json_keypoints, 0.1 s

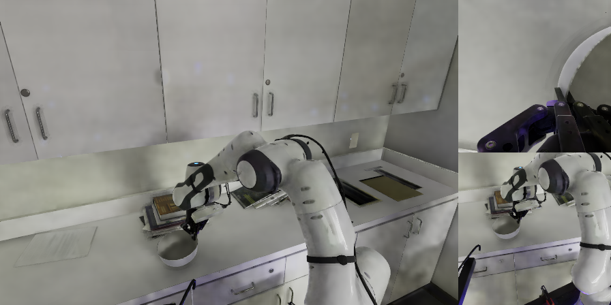R 655 12 78, 2 6 -100, 0 100 6, 3. Camera -178 493 837, 73 -59 -36, -63 -78 0
{"arm": {"points": [652.8, 4.8, 197.5, 654.8, 0.4, 77.1, 654.7, 23.5, 78.4]}}

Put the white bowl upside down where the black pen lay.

{"arm": {"points": [631.7, -0.7, 244.6, 631.9, -32.2, 128.3, 631.6, -12.5, 124.7]}}
